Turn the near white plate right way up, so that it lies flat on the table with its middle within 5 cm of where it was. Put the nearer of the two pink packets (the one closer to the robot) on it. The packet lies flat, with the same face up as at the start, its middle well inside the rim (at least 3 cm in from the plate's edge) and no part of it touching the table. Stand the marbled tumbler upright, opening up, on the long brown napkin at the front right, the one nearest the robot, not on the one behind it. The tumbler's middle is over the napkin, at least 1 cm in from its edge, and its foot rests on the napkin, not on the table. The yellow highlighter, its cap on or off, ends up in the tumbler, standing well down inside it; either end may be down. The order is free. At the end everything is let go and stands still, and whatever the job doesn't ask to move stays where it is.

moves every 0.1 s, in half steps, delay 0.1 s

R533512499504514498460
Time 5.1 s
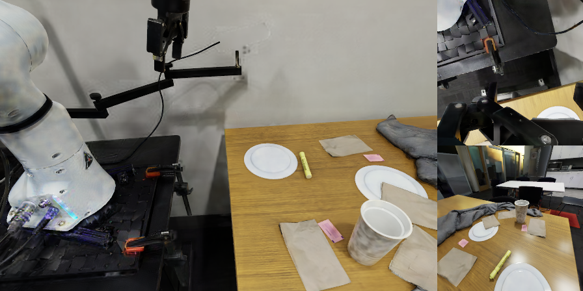C539 R467547382475597503524504597087e378446336

R565524497508528495460
R613542496512550496460
R643556496518564497466
R663568499522572502475
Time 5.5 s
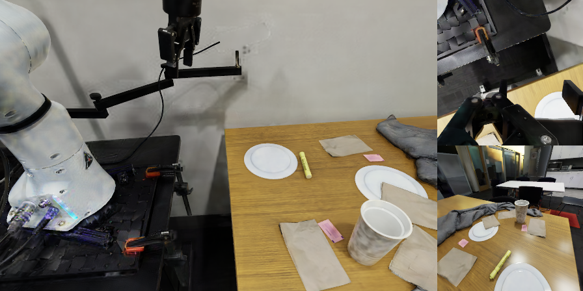C539 R480551381482598510541498591057e386444339

R672574502525576506484
R675584506525574508494
R673594508526572511500
R668608509527568514500
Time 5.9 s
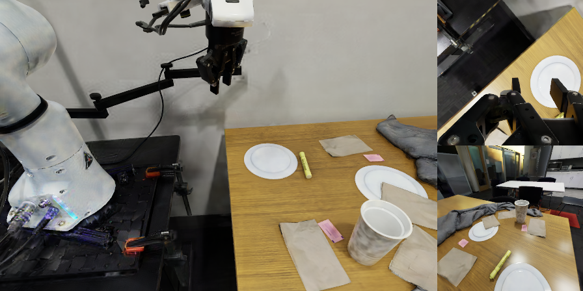C539 R503562379490596528571488569041e409440342

R662618508526564516500
R655632508526560516500
R647642508526556516500
R641650507526552516500
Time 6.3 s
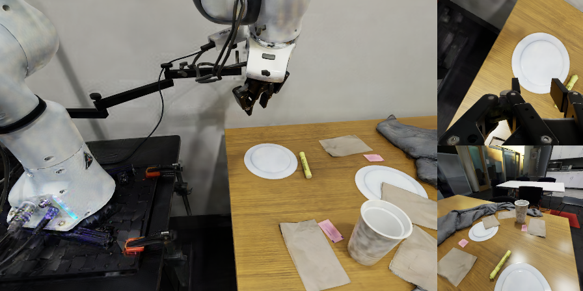C539 R523580379495591542590486542041e438443342

R640654506524546515500
R639656503524544515500
R640656501524544515500
R640658501526544516500
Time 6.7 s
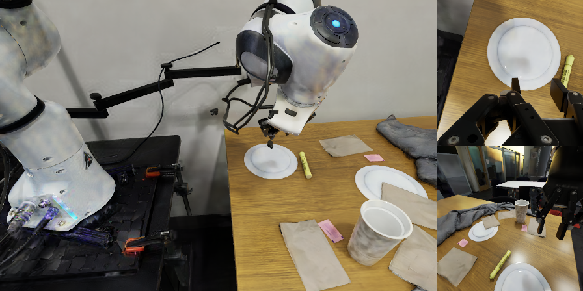C539 R540601379498585552598492518041e464457340

R642658502527542514500
R627640503525538513500
R613622506522532511500
R583576511516522508500
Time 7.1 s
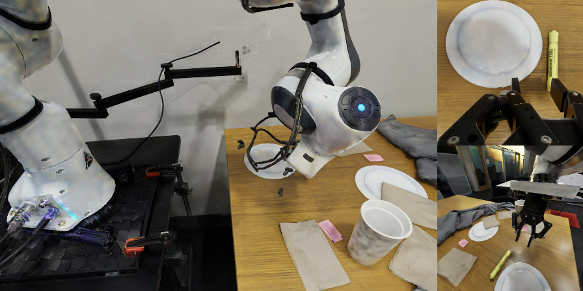C539 R555623377502580560600498499041e481476336

R557536514513514506500
R537506516511508502500
R526488516509506501500
R518484513508506502500
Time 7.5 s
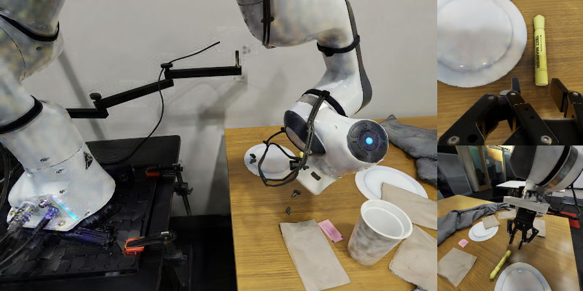C539 R560629378504579562600499495041e487485335

R512486512508504502500
R507490507506504501500
R505496503
hold
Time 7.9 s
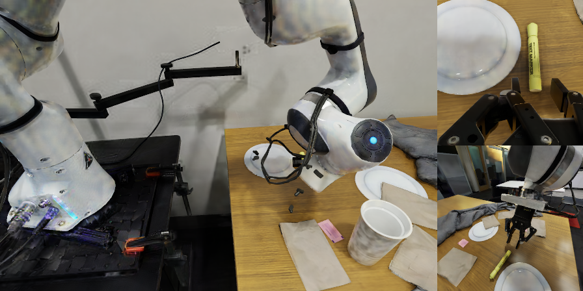C539 R562627379505577564600500493041e487485335

hold
hold
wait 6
R511522513
R520546529
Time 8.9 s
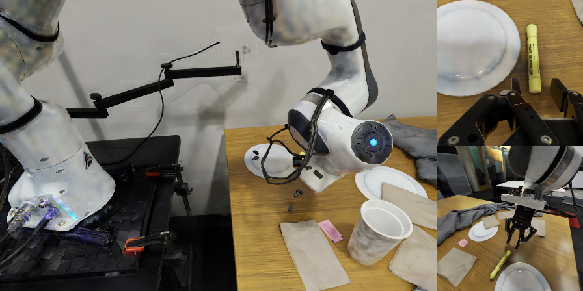C539 R562627379505576565600500493041e488487334

R519566526
R515582518
R512574507
R512558500
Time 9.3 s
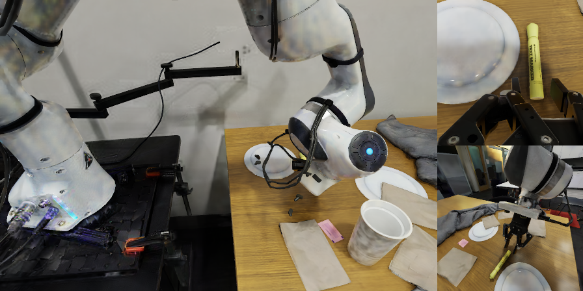C539 R563636383503575566600502493041e490492335

R513536498493500496500
R513518498493498496500
R511508497493498496500
R507506497493498496500
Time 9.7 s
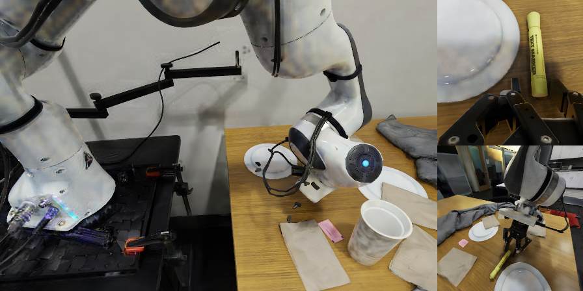C539 R564639383504575566600502492041e492497335

R505506496493498496460
R502508497493498496460
R502506497495498497460
R499506497495498497470
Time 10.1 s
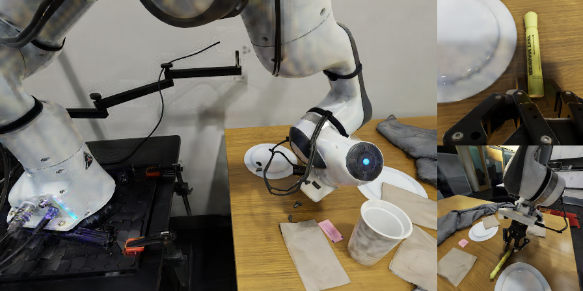C539 R565640383504576565600501492021e492497335

R498504496497498498479
R499504495498500499483
R497504493497500501483
R497504493497500501483
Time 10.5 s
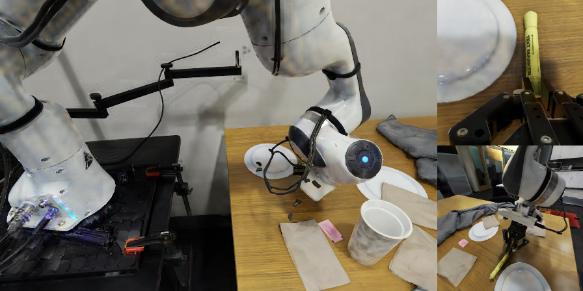C539 R565640383505576565600500493017e492497336

R497504493
R497504493
R497504493
R497504493
R497504493
R496504495
R496504495
R496504495
R496504495
R496504495
R496504495
R496504495
R496504495
R496504495
R496504495
R496504495
R496504495
R497468493
R498432492498500499490
R502390471489490484490
R505350454482480472490
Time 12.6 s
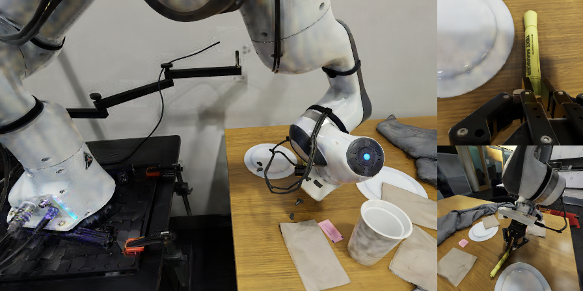C539 R567637381507578562600497493017e490492337

R504324437473468460490
R498314423466460456490
R489316418460456454490
R484322415457452455490
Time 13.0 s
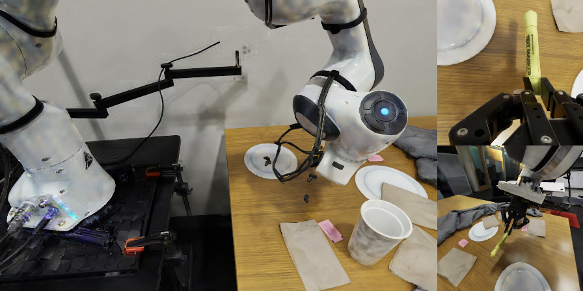C539 R573614369518585550596474511017e482476337

R482330411454450456490
R484338408450446455490
R488354397441440455490
R492368387432434454490
